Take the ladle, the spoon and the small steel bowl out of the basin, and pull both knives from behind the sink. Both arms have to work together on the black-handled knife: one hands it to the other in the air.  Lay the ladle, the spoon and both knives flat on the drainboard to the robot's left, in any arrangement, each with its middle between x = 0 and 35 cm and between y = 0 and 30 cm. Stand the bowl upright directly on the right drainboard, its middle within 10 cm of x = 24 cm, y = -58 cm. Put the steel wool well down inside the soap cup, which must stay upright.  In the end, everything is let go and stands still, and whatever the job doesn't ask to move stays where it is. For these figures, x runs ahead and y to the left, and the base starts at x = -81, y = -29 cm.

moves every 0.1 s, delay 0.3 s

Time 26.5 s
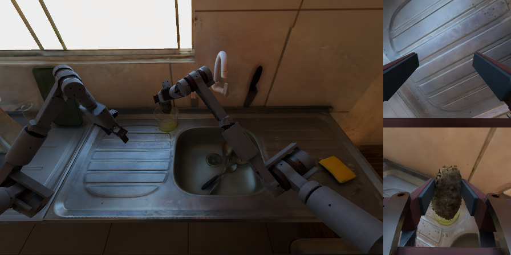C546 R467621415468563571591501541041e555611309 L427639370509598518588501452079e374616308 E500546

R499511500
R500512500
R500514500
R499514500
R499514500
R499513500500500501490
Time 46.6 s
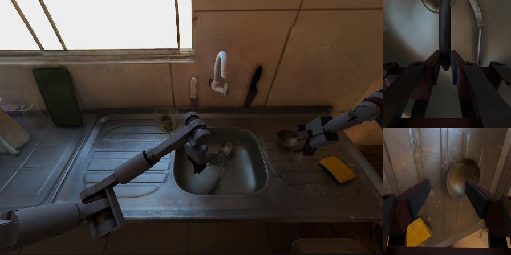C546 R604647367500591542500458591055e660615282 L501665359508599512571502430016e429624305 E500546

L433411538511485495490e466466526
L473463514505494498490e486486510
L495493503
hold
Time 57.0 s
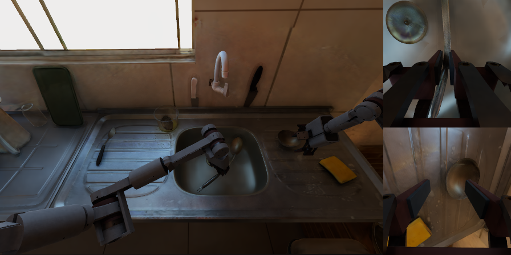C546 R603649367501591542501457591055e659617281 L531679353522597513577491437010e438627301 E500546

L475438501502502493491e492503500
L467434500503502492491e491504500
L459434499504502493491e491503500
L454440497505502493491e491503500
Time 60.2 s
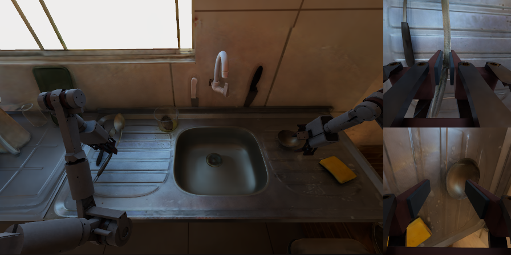C546 R603649367501591542501458591055e659617281 L421650361511596524599489500010e430639288 E500546

L498508499
L499507499
L500509500e485506495
L500508499e480506496
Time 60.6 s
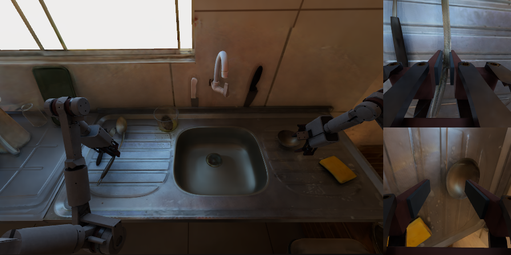C546 R603649367501591542501457591055e659617281 L422655361512597523599488500010e426642285 E500546

L497506499
L499504500
L500502500499500500527
L500501500499500500527e492500501
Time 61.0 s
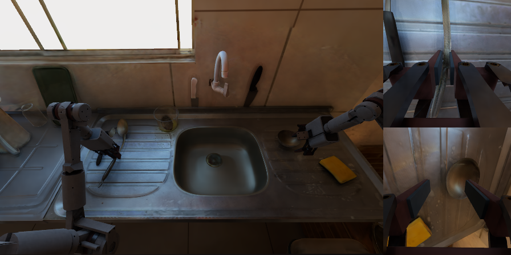C546 R603649367501591542501457591055e659617281 L422658361511596524599488500010e421644283 E500546

L500500500500500500521e493501500
hold
hold
hold
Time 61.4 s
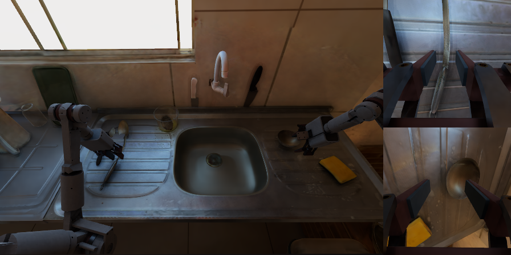C546 R603649367501591542501457591055e659617281 L422659361512597523599488500034e420644283 E500546

hold
L500494500
L500488500
L500485501
L500485501e489495510
L500486501500499500517e487495510
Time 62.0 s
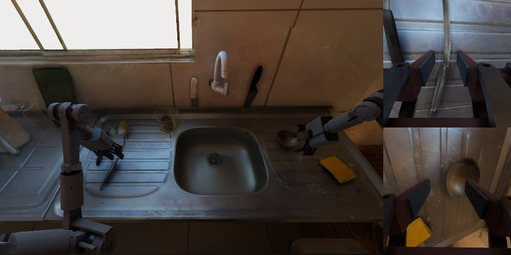C546 R603649367501591542501457591055e659617281 L422658361511597523599488499035e419644284 E500546

L498486501500500501517
L499491501501500500510
L500497501
hold
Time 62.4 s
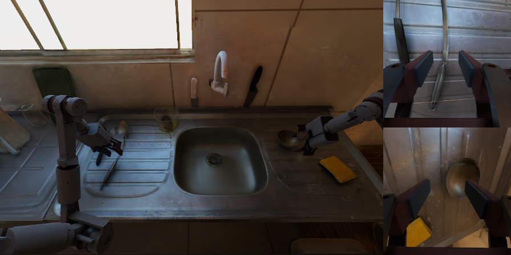C546 R603649367501591542501457591055e659617281 L422652361511597523599488500046e417642288 E500546

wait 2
L500500503500499501500e500499501
L500502511501496502500e500499501
L499503521504491504500e500499501
L499504531506488506500e500500501
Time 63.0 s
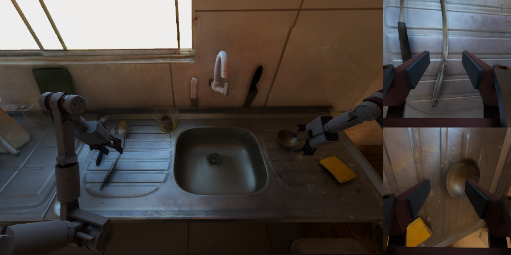C546 R603649367501591542501457591055e659617281 L422650361511597524599489501052e417641289 E500546

L499503539509486507500e499499502
L499501546512485509500e499499502
L501498551515485511500e500499502
L505493554519486511500e501499502
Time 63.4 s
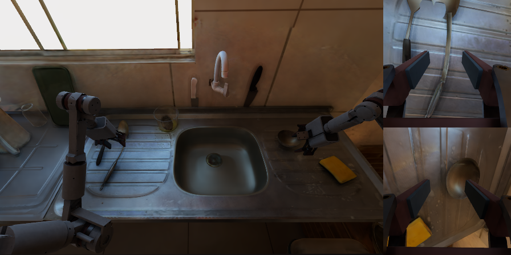C546 R603649367501591542501457591055e659617281 L421651373500595532599494515052e417641290 E500546

L511486556523489511500e500499502
L520479556526493511500e500499502
L532473554528498511500e501498503
L545469547528502510500e502498503
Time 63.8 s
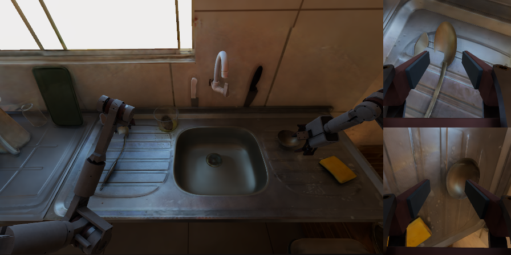C546 R603649367501591542501457591055e659617281 L422648396477581554593501538052e417641291 E500546

L560468538528508509500e502498503
L572470529526513507500e501499502
L582475518523517506500e502499502
L585484507520518506500e502499501
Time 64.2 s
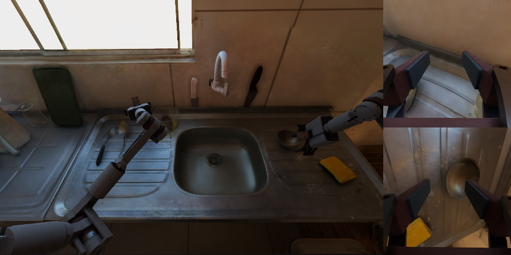C546 R603649367501591542501457591055e659617281 L439635419467546582592497539052e417640292 E500546

L582491498516518505500e502499501
L575499491512518504500e501499501
L563503488509516504500e500500500
L546505488506512503500e500500500
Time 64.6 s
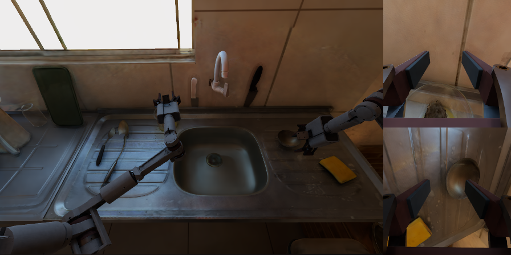C546 R603649367501591543501457591055e659617281 L474625425488512599599495513052e418640292 E500546

L525505492503507502500e500500500
L509502498e500499500
hold
hold
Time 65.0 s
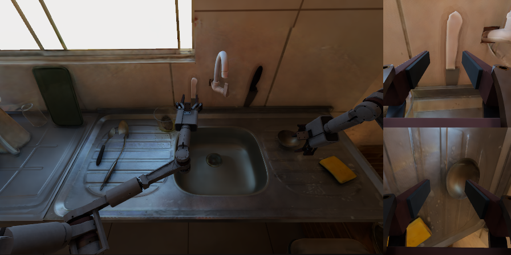C546 R603649367501591543501457591055e659617281 L500625420510499600600500490052e418640292 E500546

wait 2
L500500505
L500501511499500499500
L501500514
L501499514500499499500e510496503
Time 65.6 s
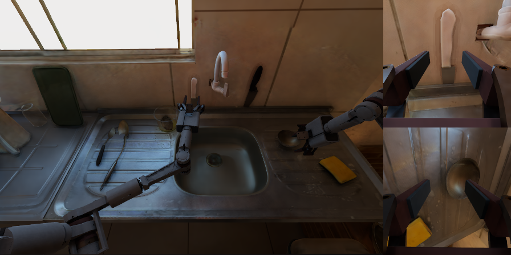C546 R603649367501591543501457591055e659617281 L500626420510499599599500490052e418640293 E500546

L501499514e509496503
L501500513
L501499513
L501499514
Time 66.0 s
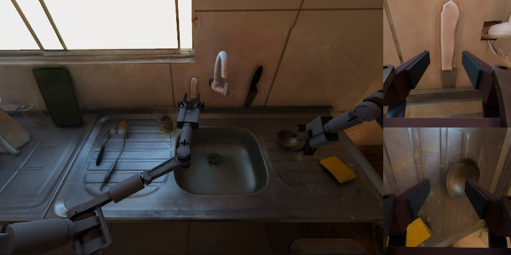C546 R603649367501591543501457591055e659617281 L500627426509500600600499491052e420638295 E500546

L501498511
L501498506
L500499502500500500460
L500499501500500500460
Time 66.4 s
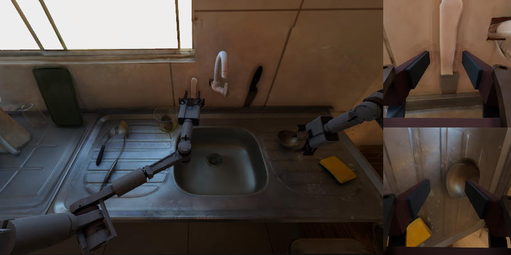C546 R603649367501591543501457591055e659617281 L501627432509500600600499491052e423635298 E500546

L500500500500500500461
L500500500500500500477
L500500500500500500477
L500499500500500500477
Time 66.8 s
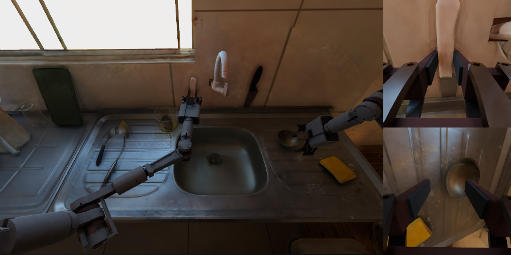C546 R603649367501591543501457591055e659617281 L501627432509500600600499491024e423634299 E500546

L500494500
L500489499
L500487499
L500487500
L500487500
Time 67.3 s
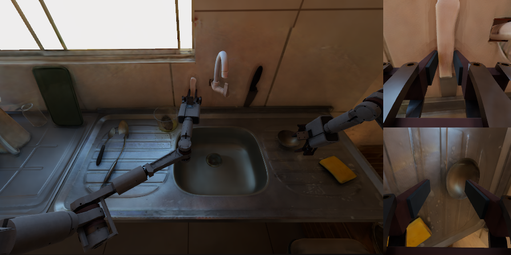C546 R603649367501591543501457591055e659617281 L501626432509500600600499491024e423634299 E500546

L500487499
L500487499
L500487500
L500486500
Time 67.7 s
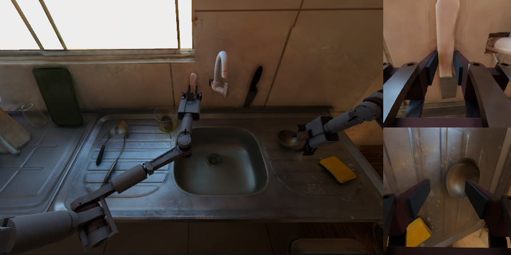C546 R603649367501591543501457591055e659617281 L501620432510500600600499490024e423634299 E500546

L500486499e496495506
L501487499e496495506
L501486499
L500487500
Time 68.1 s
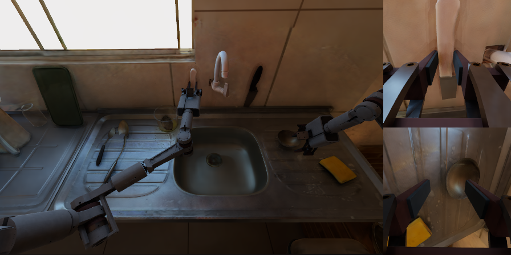C546 R603649367501591543501457591055e659617281 L501614432509501600600498491024e423633300 E500546

L500487500
L500486499
L500486499
L500487499499500500490
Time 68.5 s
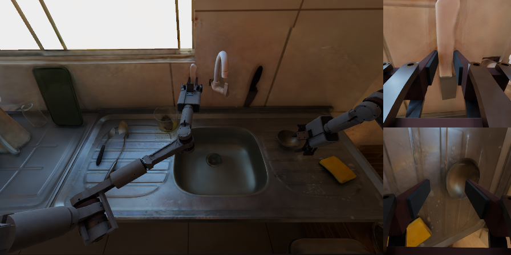C546 R603649367501591543501457591055e659617281 L501610432509500600600499491024e423632302 E500546

L500487499497500500490
L500487499494500500490
L500486499493500499490e501488511
L501490499497501499490e498491509
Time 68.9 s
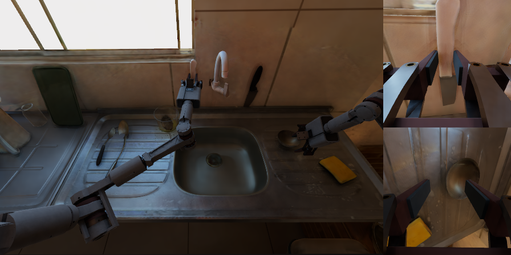C546 R603649367501591543501457591055e659617281 L501604431509503600600499491024e424630303 E500546

L501495500
hold
hold
hold
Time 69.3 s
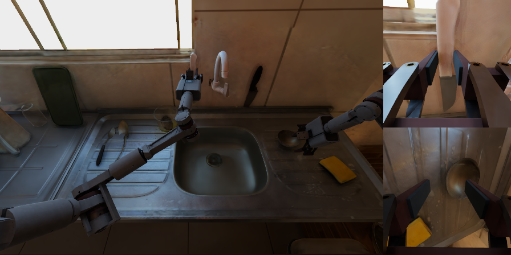C546 R603649367501591543501457591055e659617281 L501600431510508599599497490024e424627306 E500546

hold
L495497499500499501490e498499501
L482488495501497502490e490498504
L467477489502495504490e480497507
L455469482502493506490e472495509
L447466475501492507490e466493511
L444469470500493509490e461491511
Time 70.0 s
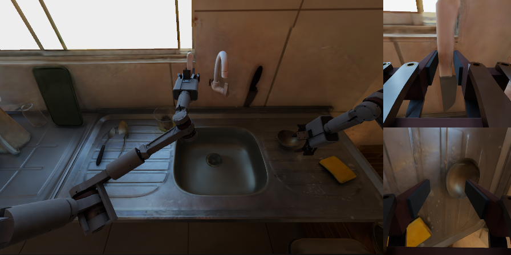C546 R603649367501591543501457591055e659617281 L496597429506508599600500494024e421627307 E500546

L444473465499494509490e459489510
L446478462498494509490e460488508
L451484463497495509490e463487507
L458489467496497508490e467488505
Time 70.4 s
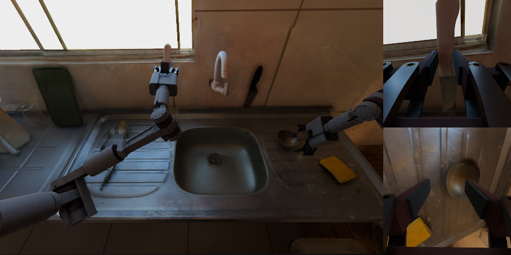C546 R603649367501591543501457591055e659617281 L472584418494508599599512505024e407624311 E500546

L469493475497498506490e476490503
L482496485498499503490e486494502
L494498495e495497501
hold
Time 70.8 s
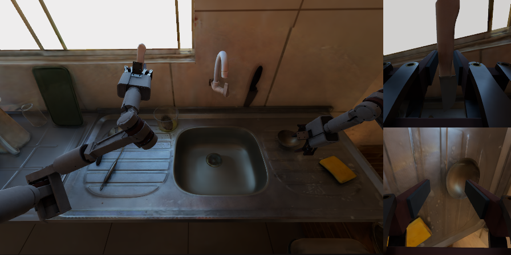C546 R603649367501591543501457591055e659617281 L452579403486512598596525511024e392620314 E500546

hold
hold
hold
L496504503498498500490e502500500
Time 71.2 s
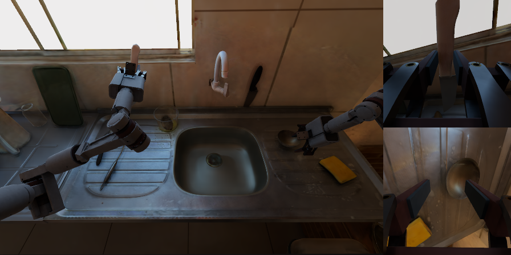C546 R603649367501591543501457591055e659617281 L449578400485513598596527511024e390618314 E500546

L487516512492494499490e509501501
L477533521484490498490e518501502
L471549523477487496490e526501503
L470565518469486494490e534500503
L478578505463487491490e539499502
L493586487459490488490e542498501
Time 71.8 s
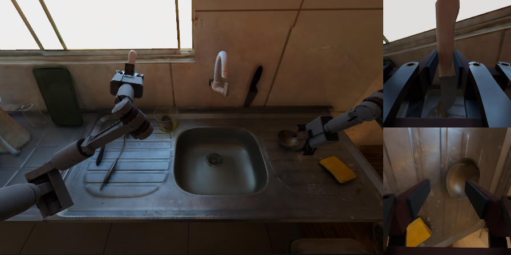C546 R603649367501591543501457591055e659617281 L442590406475531592595528516024e395619315 E500546

L509586468456495485490e543497499
L526577454456500482490e541496497
L538561447460503481490e538495497
L542544447466504483490e533495496
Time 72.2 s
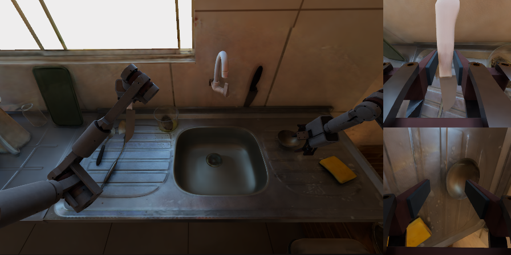C546 R603649367501591543501457591055e659617281 L435630403472584546596524515024e413618315 E500546

L537527456475505486490e526495496
L523513474486504491490e515497497
L509504491495501497490e505498499
L502500498
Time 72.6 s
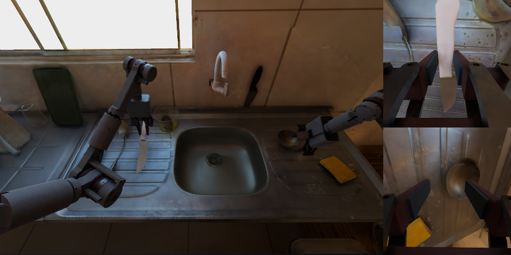C546 R603649367501591543501457591055e659617281 L450651381496600498600504501024e426617314 E500546

hold
hold
hold
hold
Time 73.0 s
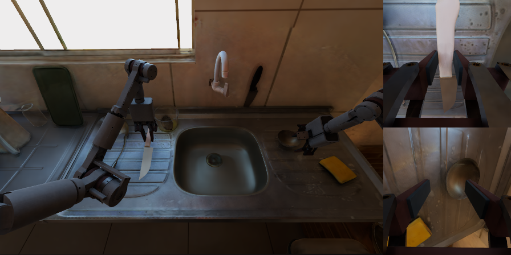C546 R603649367501591543501457591055e659617281 L452652379499600493600501500024e428617313 E500546

L501506502
L501511503
L500513501
L500514500499500499490e481504502
L500508500e479501505
L495507501
L499509500
